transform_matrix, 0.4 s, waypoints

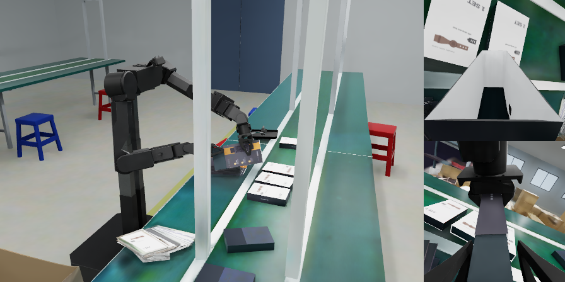R 467 -80 173, 99 15 0, 13 -92 38, 54. L 593 -58 168, 34 -35 -87, 13 -90 42, 34. Camera 993 -1665 832, -32 88 -34, 94 34 0
right matrix: -0.059 0.135 0.989 0.467 0.372 -0.917 0.147 -0.080 0.926 0.377 0.004 0.173; gripper: 0.054
left matrix: 0.932 0.134 0.338 0.593 0.258 -0.899 -0.354 -0.058 0.256 0.416 -0.872 0.168; gripper: 0.034

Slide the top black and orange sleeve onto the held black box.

right matrix: -0.033 0.138 0.990 0.519 0.389 -0.911 0.140 -0.070 0.921 0.390 -0.024 0.174; gripper: 0.056
left matrix: 0.929 0.141 0.343 0.594 0.265 -0.900 -0.347 -0.058 0.259 0.413 -0.873 0.171; gripper: 0.025
